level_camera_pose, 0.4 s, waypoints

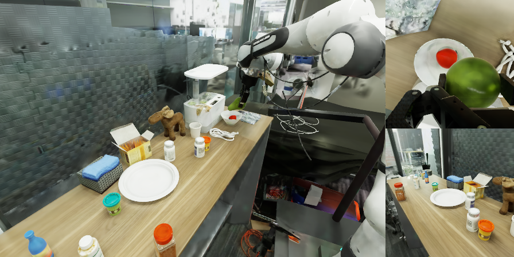R 250 384 944, -18 97 14, -20 10 -97, 63. Camera 530, 0 49 87, 100 0 0
R562596486482597514480510403063

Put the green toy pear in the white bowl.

R559605491488597519467514407023
